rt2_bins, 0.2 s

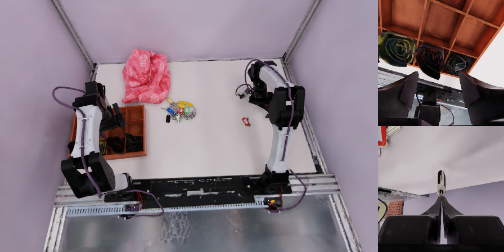R 346 -368 74, -25 -30 -92, 80 -61 -2, 4. L 236 357 145, 23 11 -97, 40 -92 -1, 76. Camera -177 47 947, 47 -2 -89, -5 -100 0

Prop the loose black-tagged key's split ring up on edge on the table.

0 132 129 131 147 107 122 255 128 128 128 128 128 128 39
